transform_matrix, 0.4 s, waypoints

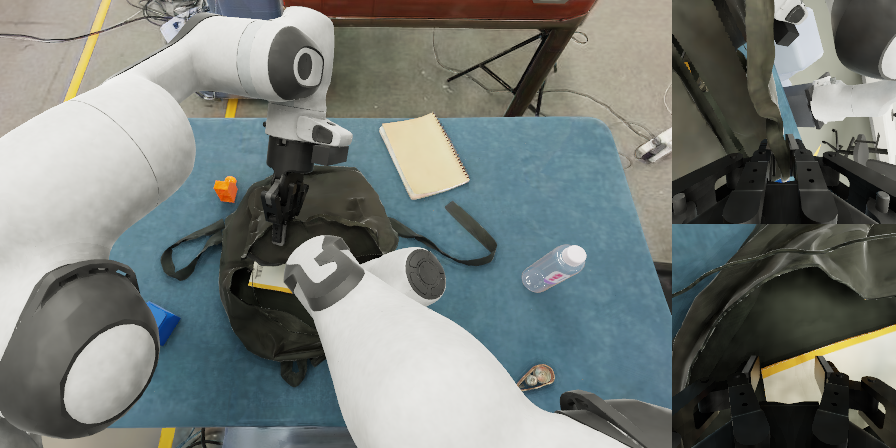R 406 -12 35, 11 37 -92, 29 87 39, 50. L 470 79 232, -76 16 -62, -56 32 77, 10. Camera 216 -19 861, 39 1 -92, 1 -100 -1
right matrix: -0.950 0.292 0.111 0.406 0.312 0.875 0.371 -0.012 0.012 0.387 -0.922 0.035; gripper: 0.050
left matrix: -0.319 -0.560 -0.765 0.470 -0.935 0.318 0.157 0.079 0.155 0.765 -0.625 0.232; gripper: 0.010

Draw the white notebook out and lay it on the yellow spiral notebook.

right matrix: -0.949 0.261 0.178 0.410 0.315 0.776 0.546 -0.008 0.004 0.574 -0.819 0.067
left matrix: -0.318 -0.552 -0.771 0.471 -0.934 0.321 0.156 0.077 0.161 0.770 -0.617 0.232; gripper: 0.000
